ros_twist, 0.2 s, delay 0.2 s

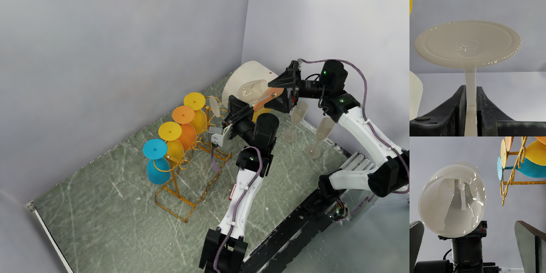R 304 -219 422, 75 66 -2, -4 1 -100, 87. L 355 -94 437, 100 -2 0, 0 -1 100, 8. Camera -65 369 1153, 43 -37 -82, -65 -76 0

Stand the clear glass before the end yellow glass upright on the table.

right_twist: {linear: {x: 0.020, y: 0.029, z: -0.001}, angular: {x: -0.01, y: 0.02, z: 0.02}}
right_gripper: {position: 0.087}
left_twist: {linear: {x: 0.000, y: 0.000, z: 0.000}, angular: {x: 0.00, y: 0.00, z: 0.00}}
left_gripper: {position: 0.000}
